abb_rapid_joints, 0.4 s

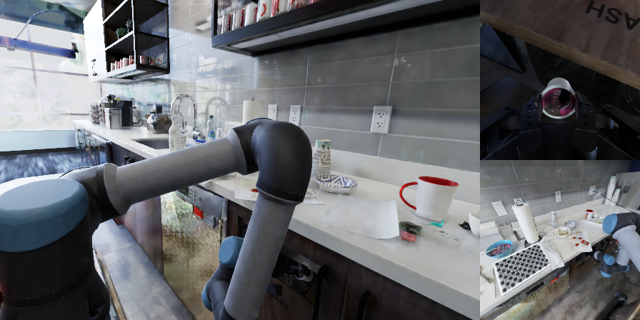R joints -204 -16 121 -253 -78 144, 593 -63 -214, 85 -15 -51, -9 91 -41, 39. Camera 18 -437 287, 62 75 -22, 77 -63 4
MoveAbsJ [-204.3,-16.0,120.8,-253.4,-78.0,143.8], vmax, fine, tool0;
g_MoveTo 38.8;

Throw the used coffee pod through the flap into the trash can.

MoveAbsJ [-203.4,-13.6,114.9,-251.6,-78.2,144.2], vmax, fine, tool0;
g_MoveTo 0.0;
